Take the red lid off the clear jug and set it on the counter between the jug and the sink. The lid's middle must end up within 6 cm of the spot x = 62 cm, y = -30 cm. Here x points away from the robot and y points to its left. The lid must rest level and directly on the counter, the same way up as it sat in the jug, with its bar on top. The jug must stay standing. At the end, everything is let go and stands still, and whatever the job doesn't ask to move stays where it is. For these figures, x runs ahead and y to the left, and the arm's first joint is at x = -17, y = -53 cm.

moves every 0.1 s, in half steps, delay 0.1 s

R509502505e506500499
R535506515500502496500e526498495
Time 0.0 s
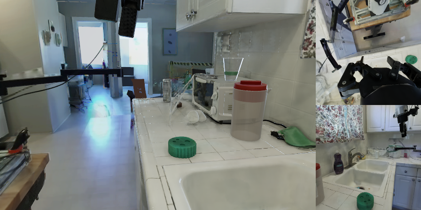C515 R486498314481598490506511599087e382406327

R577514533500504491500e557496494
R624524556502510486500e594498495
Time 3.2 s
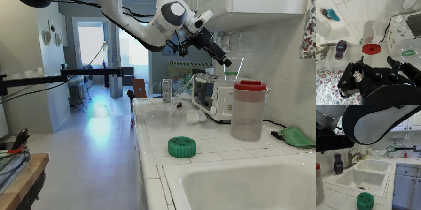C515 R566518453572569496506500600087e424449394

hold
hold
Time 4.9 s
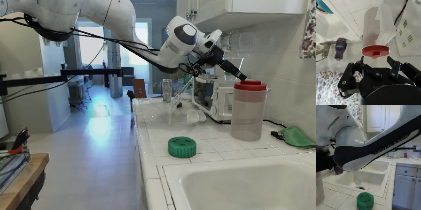C515 R582531450580559488515500599087e434471397

R528506503
R519498503500500496460
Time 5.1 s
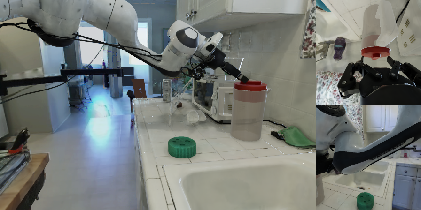C515 R584532451581557487515501599087e435474396

R512496503501502497460
R506496504499502498460
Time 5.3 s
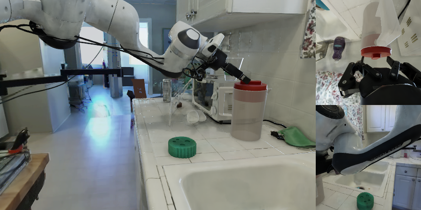C515 R586532451581557488515500599080e437475396

R503496503499502498460
R503496501499500498460
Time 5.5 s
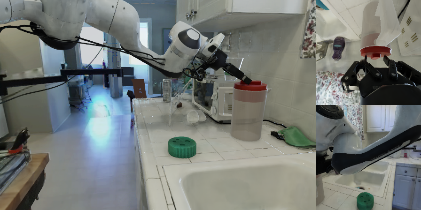C515 R586532451581557488515500599061e437475395

R504496498499500498460
R503496497499500498460
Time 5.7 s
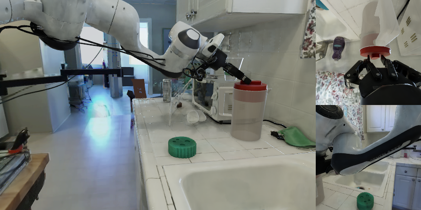C515 R586532451582557488515500599042e437476395

R502496499500500500462
R502498499500500500472
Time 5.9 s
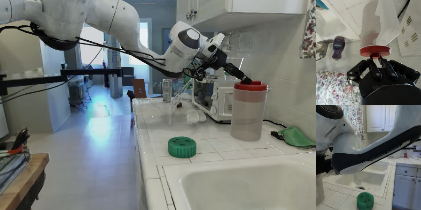C515 R586532451582556487515500599028e437476395

R500498500500500500473
R500498500500500500473
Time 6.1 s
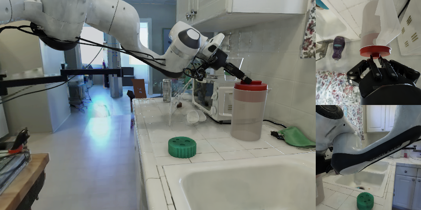C515 R586532451582556487515500599027e437476395

R500500500500500500473
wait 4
R500486500
R500472500
R500450500
R497434499
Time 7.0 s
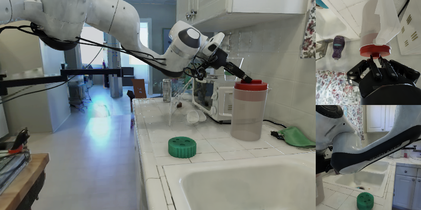C515 R587531451582556487515500599027e437475395

R497426497
R494424496
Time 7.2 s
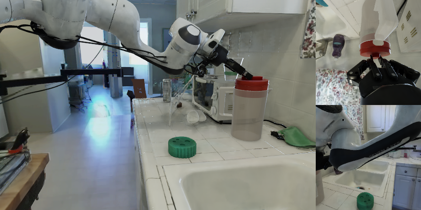C515 R587527451583555487515499599027e437474395

R491446495
R489468496495498504490
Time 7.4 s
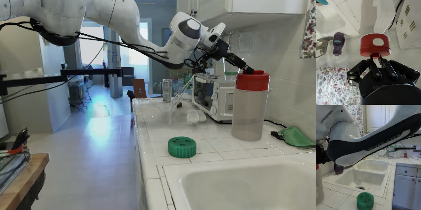C515 R588521452583555487516498599027e437472395

R489488496495498504490
R489498496495498504490
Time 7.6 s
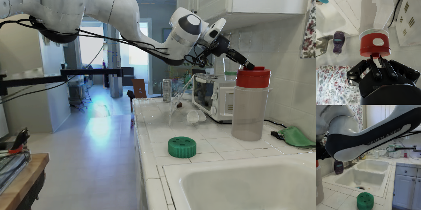C515 R588518451583555487516498599027e437471394

R488500497495498504490
R488500497495498504490
R488500497495498504490
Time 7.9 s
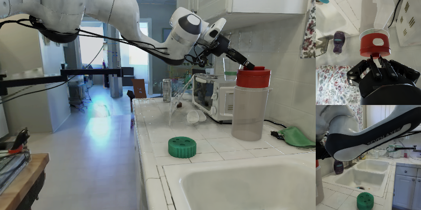C515 R588518451583555487516498599027e437471394

R490500498
R489500496
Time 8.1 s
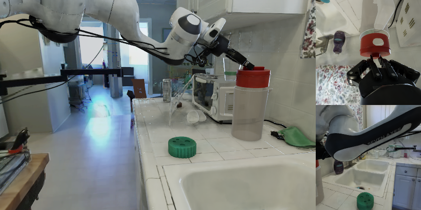C515 R588519451583555487516500599027e437470395

R492498497
R496500495
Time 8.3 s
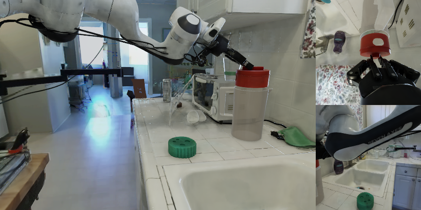C515 R587518451582555487516500599027e436470395

hold
hold
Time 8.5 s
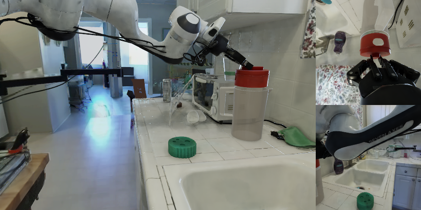C515 R586518451582556487516501599027e436469395

hold
hold
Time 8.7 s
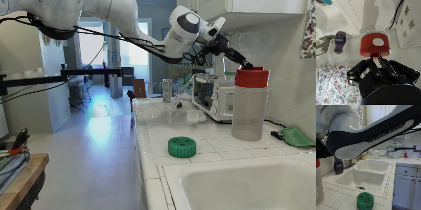C515 R586518451582556487516501599027e436469395

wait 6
R492496477
R480494452
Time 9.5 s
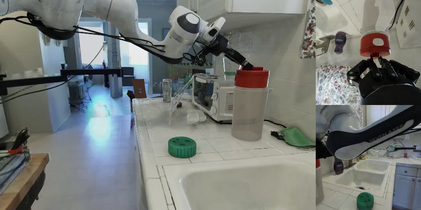C515 R586519451582556487516501599027e436468395

R471492425
R460490406
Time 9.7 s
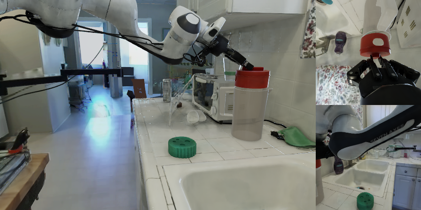C515 R586519448582556487515500599027e434467395

R455490406
R451490401
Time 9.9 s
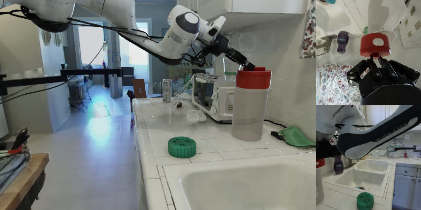C515 R584518442582555487515500599027e431462396

R448488400
R450486404
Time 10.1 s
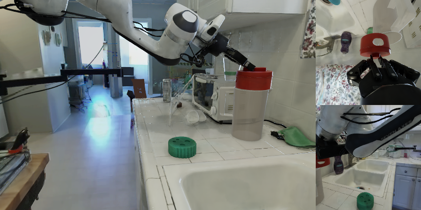C515 R582518436582555487516501599027e427458396

R452498403
R453508405
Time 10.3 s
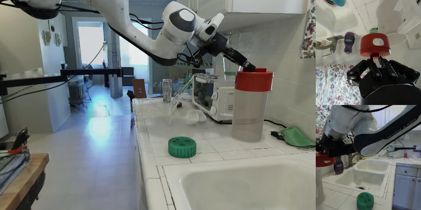C515 R579518430582556486516501599027e423454396

R462510421
R475532445
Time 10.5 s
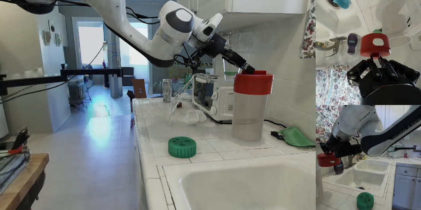C515 R576520423582556486516501599027e421451396

R486550469
R496556486
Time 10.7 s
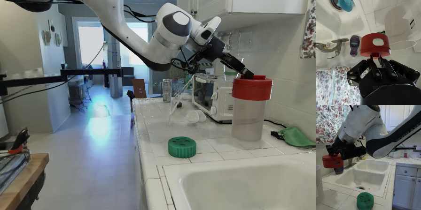C515 R573524419581557486516502599027e420450396

R506568493
R514576498504500494490
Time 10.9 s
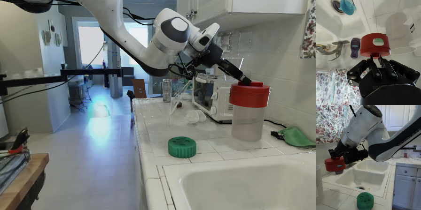C515 R571529418580558486515503599027e419452397

R521574497505502491490
R527578497507502490490
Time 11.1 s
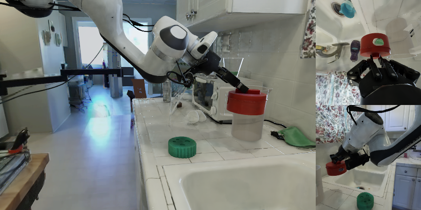C515 R570536418580559487514504599027e420455398

R531580497507502490490
R535572500507502490490
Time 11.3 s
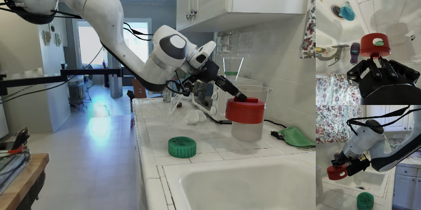C515 R569543418580559486514504599027e420459400

R537574503507502490490
R538576507507502490490
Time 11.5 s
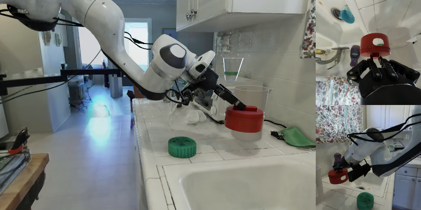C515 R569550417580559486514504599027e421463401

R538556507507502490490
R538556507507502490490
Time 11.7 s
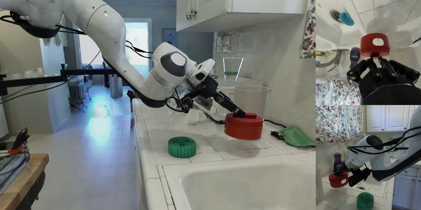C515 R569556417580559486514504599027e422468402

R536558508509502491490
R536556508509502491490
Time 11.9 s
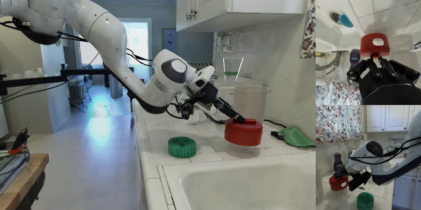C515 R569561417580559486514504599027e423472403

R536554508509502491490
R536544506507502492490
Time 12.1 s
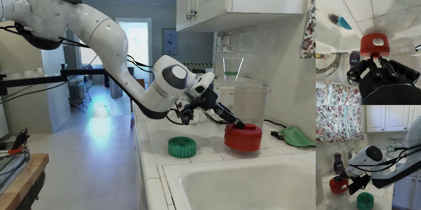C515 R569566417580559486515504599027e424476403

R534536507507500492490
R532522508507500492490
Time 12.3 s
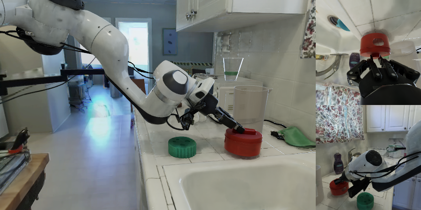C515 R570570417580559485515504599027e424479403

R532512508507500492490
R529506507507502492525
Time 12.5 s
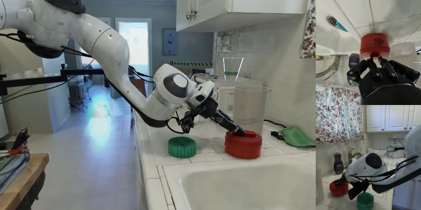C515 R570571417580558486515504599027e425481403

R528504505507502492525
R526504504506502493525
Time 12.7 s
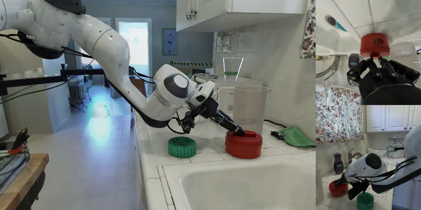C515 R570572418580558486514503599030e425481403

R527502501506502493517
R527500501506502493509
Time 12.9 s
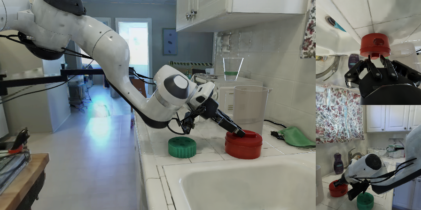C515 R570572418580558486514503599047e425482403

R527498501506502495500
R524498500506502493500
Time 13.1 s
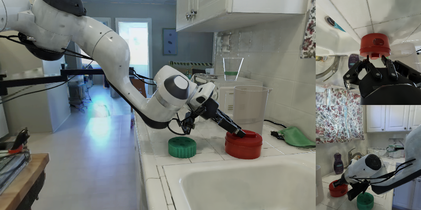C515 R571572418581558486515502599052e426483403

R518498501
R512498501
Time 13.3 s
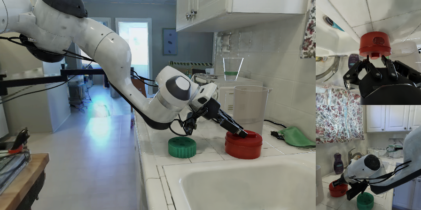C515 R573572417581557487516501599052e427484403

R503498503
hold
